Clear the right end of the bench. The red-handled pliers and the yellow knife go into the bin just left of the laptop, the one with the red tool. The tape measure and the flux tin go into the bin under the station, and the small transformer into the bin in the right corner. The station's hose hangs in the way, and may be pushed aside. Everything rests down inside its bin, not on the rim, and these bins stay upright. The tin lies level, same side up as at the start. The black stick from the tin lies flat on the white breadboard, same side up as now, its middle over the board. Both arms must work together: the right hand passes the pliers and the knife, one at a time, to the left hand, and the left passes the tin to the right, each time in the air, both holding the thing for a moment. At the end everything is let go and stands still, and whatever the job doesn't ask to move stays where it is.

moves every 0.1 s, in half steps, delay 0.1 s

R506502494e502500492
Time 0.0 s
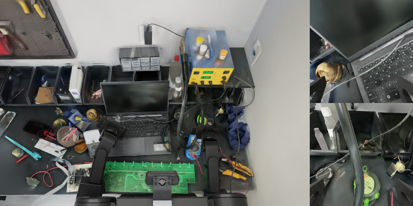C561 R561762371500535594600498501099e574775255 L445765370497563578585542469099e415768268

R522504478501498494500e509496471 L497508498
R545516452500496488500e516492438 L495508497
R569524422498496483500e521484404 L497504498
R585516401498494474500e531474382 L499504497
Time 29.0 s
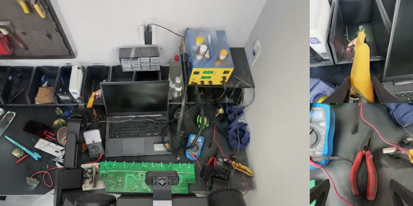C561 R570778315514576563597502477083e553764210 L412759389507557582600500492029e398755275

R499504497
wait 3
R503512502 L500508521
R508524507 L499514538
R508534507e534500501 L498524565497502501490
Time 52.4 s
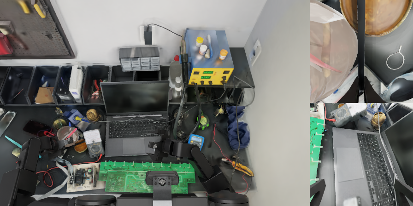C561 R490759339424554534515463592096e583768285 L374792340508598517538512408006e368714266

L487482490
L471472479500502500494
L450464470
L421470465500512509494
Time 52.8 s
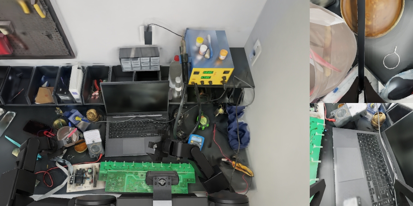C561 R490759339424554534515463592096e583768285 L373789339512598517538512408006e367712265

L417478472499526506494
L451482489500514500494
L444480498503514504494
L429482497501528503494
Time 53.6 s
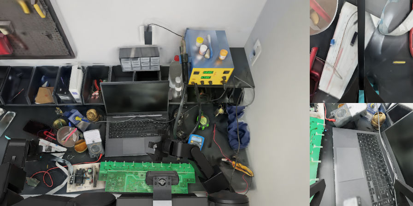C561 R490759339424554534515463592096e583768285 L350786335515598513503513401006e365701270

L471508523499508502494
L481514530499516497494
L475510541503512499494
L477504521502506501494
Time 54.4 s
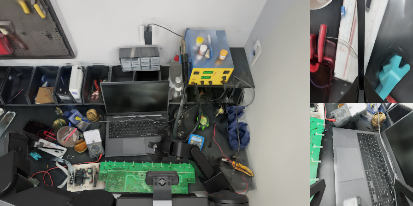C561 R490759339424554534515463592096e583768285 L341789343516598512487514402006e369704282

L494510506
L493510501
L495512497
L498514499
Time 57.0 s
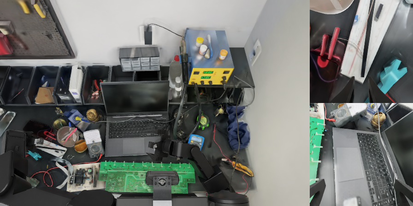C561 R490759339424554534515463592096e583768285 L344783344518597515500515401018e367701279

L544482474502472488500
L541474475504472489500
L540474477506472490500
L536476472503472490500
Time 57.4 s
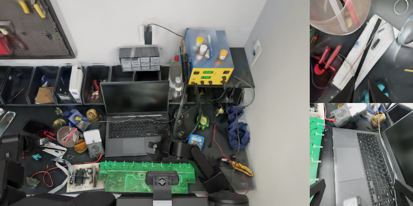C561 R490759339424554534515463592096e583768285 L354781340523595522524516404018e365701269

L538476473504470489500
L537476475503472490496
L534480471502472492500
L540480481503470490500
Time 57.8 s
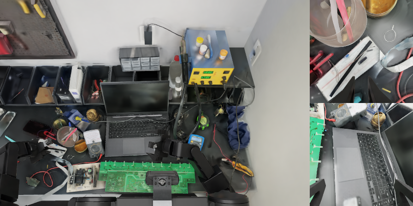C561 R490759339424554534515463592096e583768285 L364778335527591531549515414016e364700258

L547488478498472492500
L559494489501472489500e497460480
L568500492502472488500e500486475
L576506499501472487500
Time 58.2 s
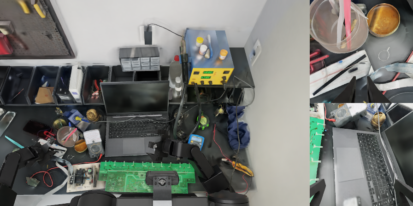C561 R490759339424554534515463592096e583768285 L372777333524589540571512431015e364694250

L585506515506468481500
L590518511505466478500
L587514512507468479500
L576504515507478483500
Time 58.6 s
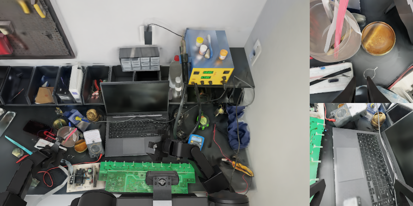C561 R490759339424554534515463592096e583768285 L384780335519586547588506453015e365702245

L565498515506484485500
L536494513505492491500e512536491
L523492508504500493500
L507492508
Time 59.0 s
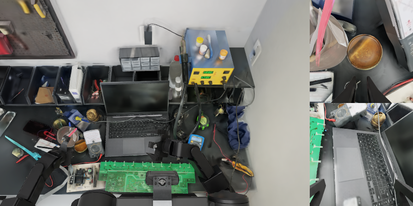C561 R490759339424554534515463592096e583768285 L392782336520584551593500463015e368711241

L502492508
L502492508
L502492508
L502494505
L503496502
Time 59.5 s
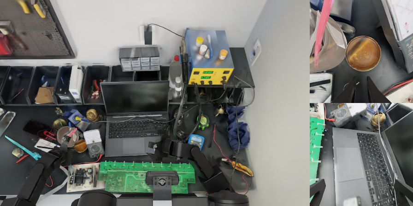C561 R490759339424554534515463592096e583768285 L393781336520583551593500463015e368712241

hold
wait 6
L508514514
L515526527
L518536538
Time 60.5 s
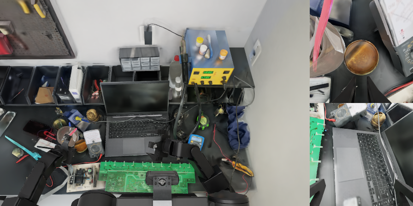C561 R490759339424554534515463592096e583768285 L396781339522582552593499462015e368714243

L511546534
L505542524
L501534514
L492530502
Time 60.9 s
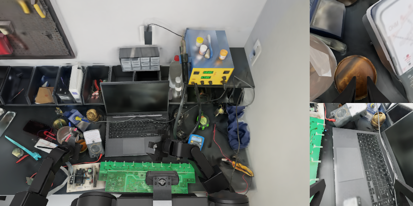C561 R490759339424554534515463592096e583768285 L400787345523582553592499462015e371723248

L489526499
L487520482
L486514467
L486512455
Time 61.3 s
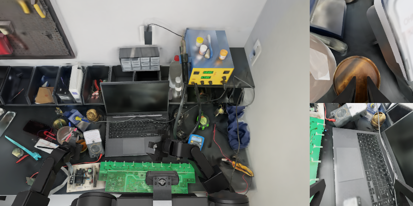C561 R490759339424554534515463592096e583768285 L399790345523581554593499463015e372724248

L485512448495500504500
L484502459496502507500
L485498464494502506500
L487488479497500505507
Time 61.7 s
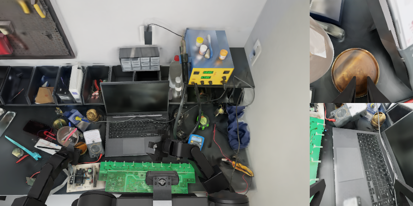C561 R490759339424554534515463592096e583768285 L398790339522581554593499463015e371721243

L489484487498498503507
L492482493499496502530
L492486493500494504526
L493490492500492504538
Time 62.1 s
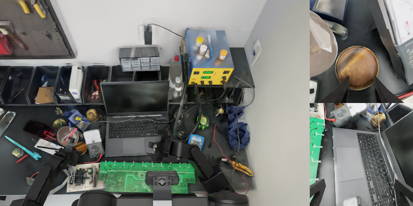C561 R490759339424554534515463592096e583768285 L397787338520581555594499467039e370719241

L496492491499494502526
L498494492500494500538
L497496489500492500526e508510482
L501502489500494500513e507510483
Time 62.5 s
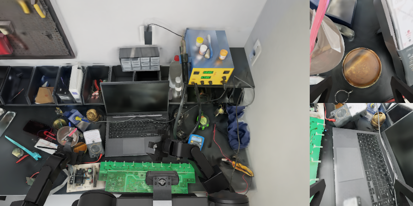C561 R490759339424554534515463592096e583768285 L396784338516580558596500473088e371719239

L503508490
L500510488
L498510487
L498510487
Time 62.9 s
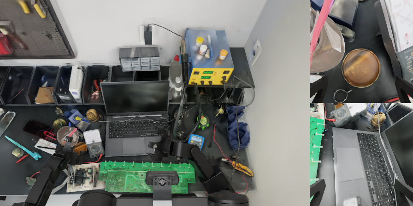C561 R490759339424554534515463592096e583768285 L396783338516580559597499475094e372720238

L497506494
hold
hold
L498508503499508502500
L498518508497516501500
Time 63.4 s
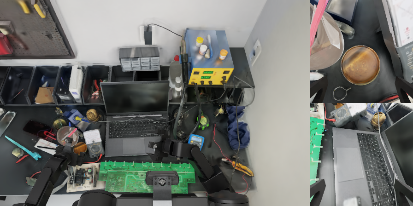C561 R490759339424554534515463592096e583768285 L397784337516580558596500474094e372720238

L490526513496512503500
L476518523500504504500
L485510519
L488512514
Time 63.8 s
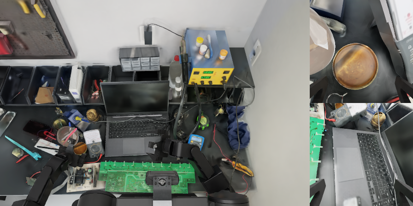C561 R490759339424554534515463592096e583768285 L397789337521581555594499466094e371721240

L493510512
L495510513
L498512512
L500510512
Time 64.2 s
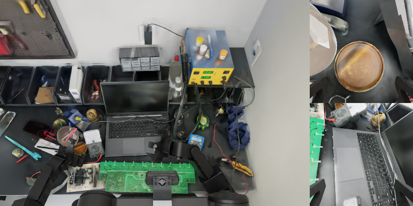C561 R490759339424554534515463592096e583768285 L396792338519582554594500466094e371721242

L500508512
L499508513
L498504512
L500502509
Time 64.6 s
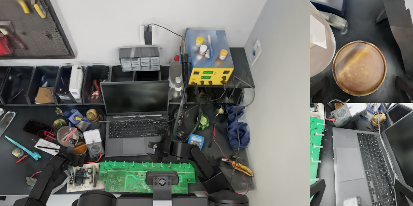C561 R490759339424554534515463592096e583768285 L396794338519582554594500466094e372723242

L500500509
L500500509
L500500509
L501498507
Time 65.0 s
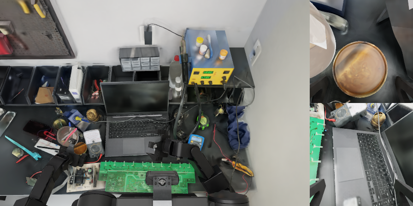C561 R490759339424554534515463592096e583768285 L396794338520581555594500466094e372723243

L500498504
hold
hold
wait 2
L500500500500500500468
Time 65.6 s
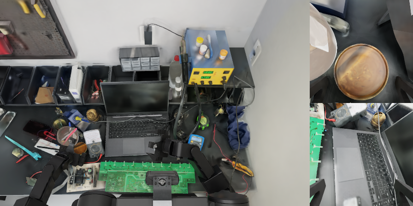C561 R490759339424554534515463592096e583768285 L396794339520581555594500466094e372724243

L500500500500500500468
L500500500500500500482
L500500500500500500495
L500500500500500500494
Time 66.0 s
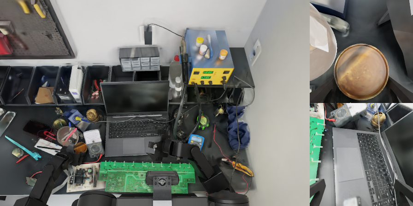C561 R490759339424554534515463592096e583768285 L396794339520581555594500466069e372723243

L500500500500500500494
L498486495500500500504
L496470491
L493452484
L491442479
L489430478501506503500
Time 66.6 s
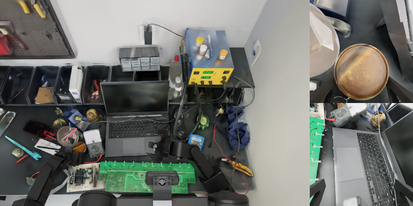C561 R490759339424554534515463592096e583768285 L395789338520581555595499467069e371720241

L495422476503508504500
L510430478504520505500
L534438485508530502500
L546450491510538503500
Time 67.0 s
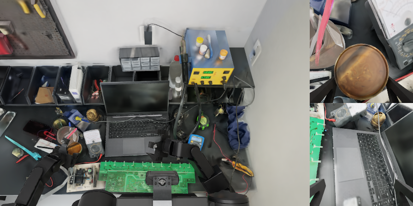C561 R490759339424554534515463592096e583768285 L395777334523580556592501460069e368710237

L557460493513544505500
L565468498514546508500e492482518
L575472496513548505500
L587470505515550502500
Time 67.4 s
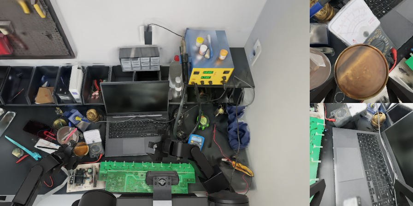C561 R490759339424554534515463592096e583768285 L406771332538575554576508435069e367706238

L588468510516550504500
L594472511515550506500
L601478508514550503500
L608478512517548503500e511556554
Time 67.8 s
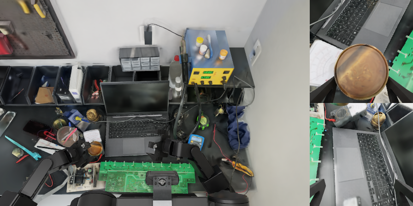C561 R490759339424554534515463592096e583768285 L424767333554572545549517414069e366708248

L610480516516544500500
L626484516514544496500
L626486520516544500500
L630486526517540498500
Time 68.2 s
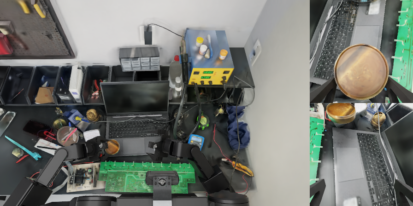C561 R490759339424554534515463592096e583768285 L446765336564570532518526405069e371722261

L634490527513538498500
L615494523510534499500
L598496525510528499500
L564502520506520501500
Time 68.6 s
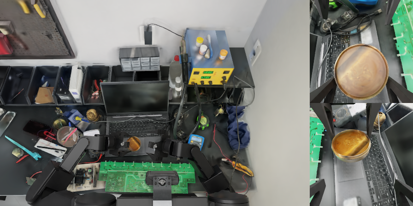C561 R490759339424554534515463592096e583768285 L471764340571567520492536407069e382736280

L554498514504516497500
L525500509503506499500
L505500503
L496502500
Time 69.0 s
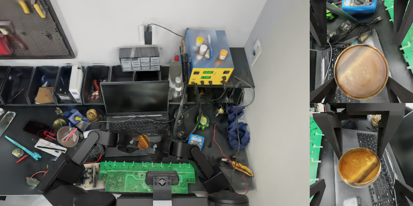C561 R490759339424554534515463592096e583768285 L480764343573566515484538409069e388740289

L496502500
L496502500
L494502499
L496502500
L497502498
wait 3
R490506501
R479510504
R473516508
R468518508
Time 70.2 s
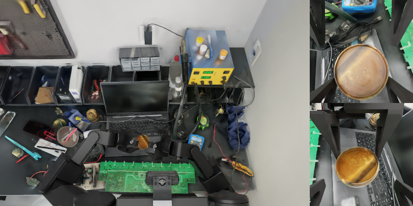C561 R490759340424554536516462591096e583768285 L480764343573566515484538409069e389740289

R471520507
R475518509
R481512505
R485506503
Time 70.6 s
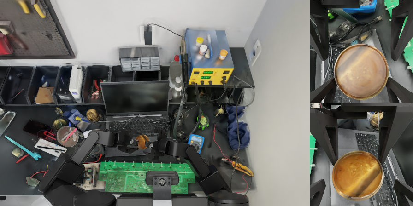C561 R486762341424554536516463591096e580769285 L480764343573567515484538409069e388740289

R489502503
R490502501
R490500501
R490500501
R493500501498500499467
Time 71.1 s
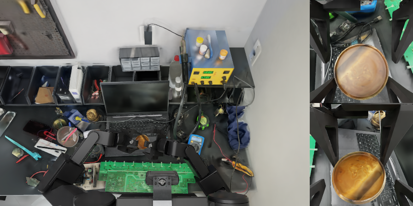C561 R485763341424554535516463592096e579770285 L480764343573567515484538409069e388740289

R496500503501500498467
R496498503500498500481
R501498503500500500495
R501498503500500500495
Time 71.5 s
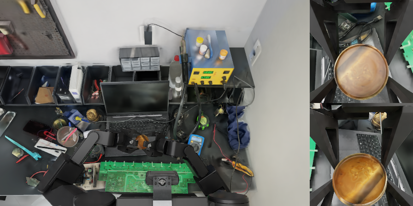C561 R485763341424555535516463592069e578770285 L479764343573567515484538409069e388740289

R501498503500500500495
R499498502500500500505
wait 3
L502500501500500500517
L502500501500500500517
L500500500500500500511
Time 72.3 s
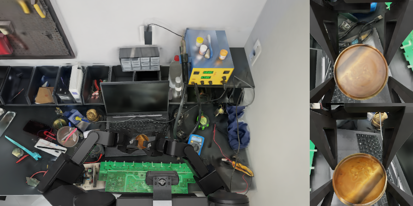C561 R484763342424555535516463592069e578770286 L479764343573567516485538409078e388740289

L501498498
L503498499
hold
R522496494 L488488498
R544494490 L473476494
R573498484502512501500 L451466493
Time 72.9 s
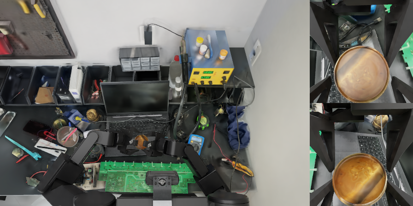C561 R485762341423554533515465592069e579770284 L479763342574566514485537408084e387739289

R593498476500526504500 L444452494
R594504451497536510500 L455456498
R592502446499544513500 L467464502
R595498441498546515500 L486478501
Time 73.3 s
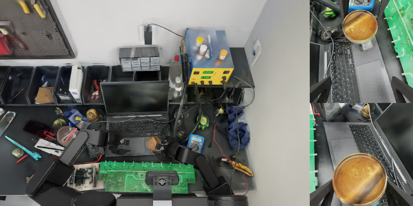C561 R501763337428551548536468588069e587770268 L470757340573567514485536408084e381732285

R597496442498546512500 L494488503
R598494447498548512500e492476330 L499490502
R595496448498548512500e480466335 L499490502
R599494462497550514500 L498490503
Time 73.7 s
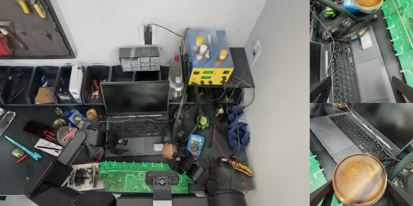C561 R520764328444546569567476571069e589767236 L469756340573567515485536408084e380730285

R597492469497546514500 L498490503
R610490492496548511500 L498492503
R613492503495548513500 L497496501
R620488523498548512500e465496472
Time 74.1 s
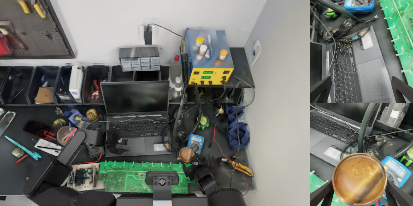C561 R541764325466544583589487543069e584761215 L469755341573567515485537409084e380730285

R622490531498548512500e466510495
R618494552500544509500
R606494568502536508500
R587500594506526506500
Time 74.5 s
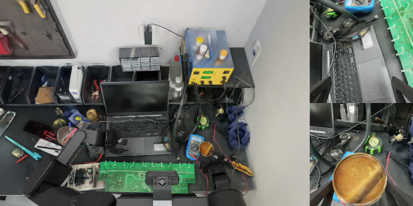C561 R563762333489543590599498513069e579763216 L468755341573567515485538409084e379730285

R570508605508518502500
R551512622509510500500e503538618
R544516630510506499500e504530624
R534516636510504499500
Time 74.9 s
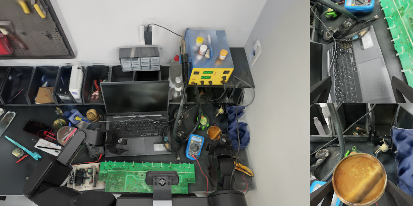C561 R574762355497536593600502503069e579771236 L468755341573567515485538409084e379730285

R524522633505504498500
R509522627504502497500
R499520621504500497500
R479520598506500497500
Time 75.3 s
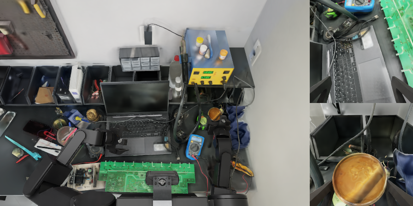C561 R577764381499529596600502500069e578774260 L468755341573567515485538409084e379730285

R461522579506500497500
R440524558507498499500
R430520552509498500500
R443514541509498500500e454502534
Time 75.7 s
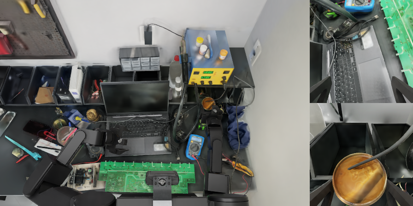C561 R570766396500522598600500500069e574774273 L468755341573567515485538409084e379730285

R451510534506498501500e463500530
R473504519
R488498509
R493494505
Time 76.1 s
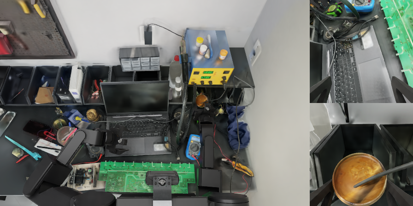C561 R563769401500519598600502499069e568774278 L468755341573567515485538409084e379730285

R493494505
R493492505
R494494503
R496494503
